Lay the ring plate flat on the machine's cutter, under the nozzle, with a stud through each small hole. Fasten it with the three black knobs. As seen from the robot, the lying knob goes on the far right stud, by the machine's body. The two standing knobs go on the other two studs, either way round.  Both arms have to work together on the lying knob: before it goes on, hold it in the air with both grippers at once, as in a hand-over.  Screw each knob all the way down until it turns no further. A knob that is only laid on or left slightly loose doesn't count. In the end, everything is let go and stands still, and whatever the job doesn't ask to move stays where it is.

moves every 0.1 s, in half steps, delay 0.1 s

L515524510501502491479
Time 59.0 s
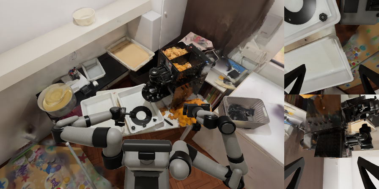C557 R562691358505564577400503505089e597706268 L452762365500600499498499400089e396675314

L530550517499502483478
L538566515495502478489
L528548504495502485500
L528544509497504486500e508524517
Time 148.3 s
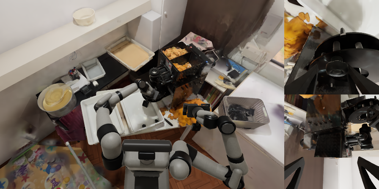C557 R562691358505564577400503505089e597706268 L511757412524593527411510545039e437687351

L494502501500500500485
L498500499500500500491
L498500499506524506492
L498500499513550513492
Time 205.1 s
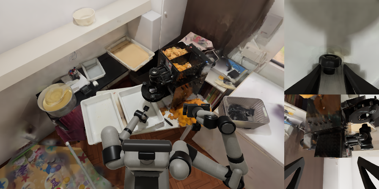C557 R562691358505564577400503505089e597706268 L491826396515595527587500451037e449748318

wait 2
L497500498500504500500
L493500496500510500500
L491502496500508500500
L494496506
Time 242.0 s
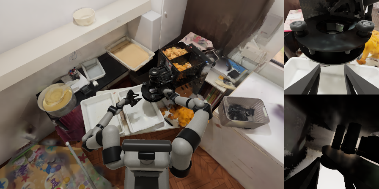C557 R530754444491541591409533476037e568678340 L485765419585524547548499412039e412731316

R500504500500522500490
R500506500500522500490
R500504500500514500514
R500502500500506500512
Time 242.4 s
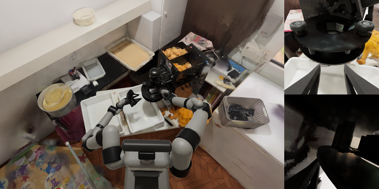C557 R530754444502540592407533488039e567678341 L485765419585524547548499412039e412731316

R497502501499502502508
hold
hold
hold
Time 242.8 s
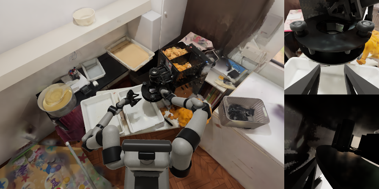C557 R530754444502540592406533488047e567678341 L485765419585524547548499412039e412731316

R500500500498492499500
R500498500498484499500
R500496500500480500500
R506494502500480500500
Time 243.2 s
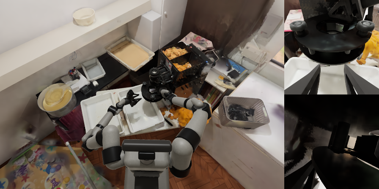C557 R529755444495542591407532480047e567678340 L485765419585524547548499412039e412731316

R504496501498480499500
R502494501501480498500
R500494500503486499479
R500496500501494498479
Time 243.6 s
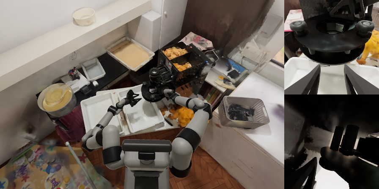C557 R530754444485542589410532470037e568678340 L485765419585524547548499412039e412731316

R500498500501496498490
R500498500501498498491
R500498500501498498491
R500498500501498498491
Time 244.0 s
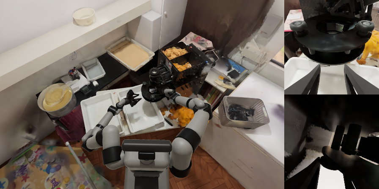C557 R530754444485542589410532470036e568678340 L485765419585524547548499412039e412731316

hold
hold
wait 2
R500500500500508500490
R500502500500516500490
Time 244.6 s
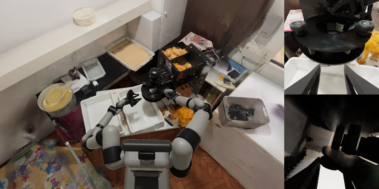C557 R530754444485542590411533470036e568678340 L485765419585524547548499412039e412731316

R502500501502522501490
R502500501502522501490
R500502500502522501490
R498504499499520502490
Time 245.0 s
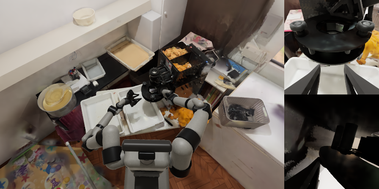C557 R530754444498540592407533483036e567678340 L485765419585524547548499412039e412731316

R500502500499514502490
R499500502499506502490
hold
hold
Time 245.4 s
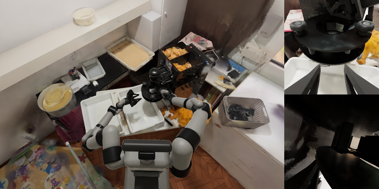C557 R530754444502540592407533487036e567678341 L485765419585524547548499412039e412731316

R502500501500504500514
R502500501500504500512
R502500501499502502509
hold
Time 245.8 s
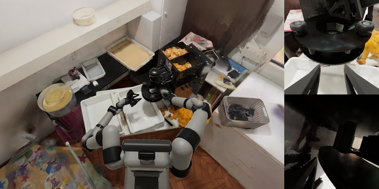C557 R531754444503540592406533489047e567678341 L485765419585524547548499412039e412731316

R497502498
R497504498
R497502498500492500500
R497500498500484500500
R502496501500480500500
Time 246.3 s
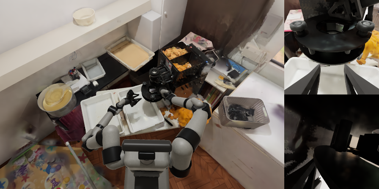C557 R529754444498541591407532483047e567678341 L485765419585524547548499412039e412731316

R509498501499480497500
R508494503501480498500
R502492501501480498500
R503492502501488498479
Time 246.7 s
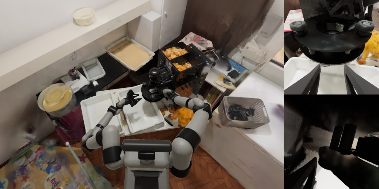C557 R529755444485543589410532470047e568678340 L485765419585524547548499412039e412731316

R504494501503496499479
R502496501503498499490
R502494501503498499493
R502494501503498499493
